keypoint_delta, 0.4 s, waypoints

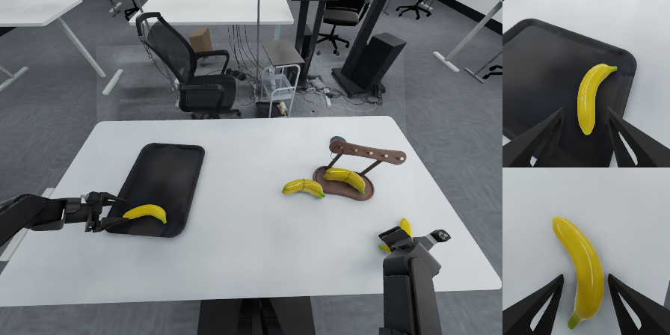R 500 602 49, 50 83 24, 44 0 -90, 67. L -446 560 154, 66 71 26, 37 -1 -93, 63. Base. Camera 626, 0 86 51, 100 0 0

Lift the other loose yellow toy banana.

R502500498505501491496501507 L500497499502501495499501504 B500500500
